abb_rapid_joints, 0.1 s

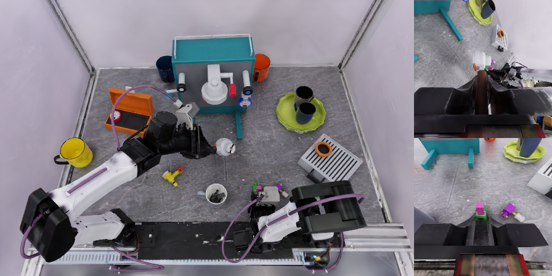R joints 95 97 26 -38 75 111, 137 -138 22, 97 2 -25, 1 -100 -2, 26. L joints -39 68 47 -10 20 -32, 225 25 196, 40 -78 -48, -48 -63 61, 22. Camera -162 11 952, 49 3 -87, 1 -100 -2
T_ROB_R: MoveAbsJ [95.4,97.2,25.8,-37.8,75.2,110.7], vmax, fine, tool0;
T_ROB_R: g_MoveTo 25.8;
T_ROB_L: MoveAbsJ [-38.9,68.0,47.5,-10.2,20.2,-31.9], vmax, fine, tool0;
T_ROB_L: g_MoveTo 21.9;

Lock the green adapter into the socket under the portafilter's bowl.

T_ROB_R: MoveAbsJ [95.5,97.3,26.4,-38.6,74.7,110.2], vmax, fine, tool0;
T_ROB_R: g_MoveTo 0.0;
T_ROB_L: g_MoveTo 0.0;
